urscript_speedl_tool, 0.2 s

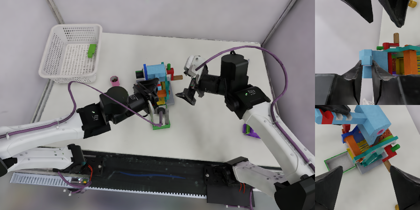R 98 577 388, -82 37 44, 36 -25 90, 85. L 6 553 369, 80 14 58, 9 94 -34, 14. Camera 829, 1 89 46, 100 -1 0

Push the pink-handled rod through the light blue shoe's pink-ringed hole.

speedl(in_tool([0.000, 0.000, 0.000, 0.00, 0.00, 0.00]), a=5) # right
rq_move(1) # right
speedl(in_tool([0.002, 0.002, 0.005, -0.05, -0.05, 0.05]), a=5) # left
rq_move(255) # left
